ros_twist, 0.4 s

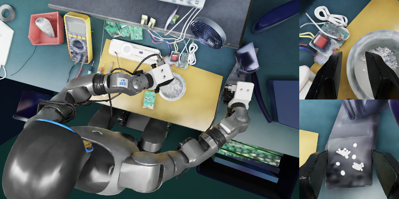R 272 -374 24, 67 6 -74, 11 -99 2, 54. L 257 -133 77, 40 -58 -71, -83 -56 -1, 29. Camera 195 -161 865, -5 10 -99, 24 -96 -11

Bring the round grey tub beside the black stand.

right_twist: {linear: {x: -0.037, y: 0.017, z: 0.115}, angular: {x: 0.00, y: 0.00, z: 0.41}}
right_gripper: {position: 0.048}
left_twist: {linear: {x: -0.016, y: 0.062, z: 0.077}, angular: {x: -0.18, y: 0.21, z: -0.03}}
left_gripper: {position: 0.030}
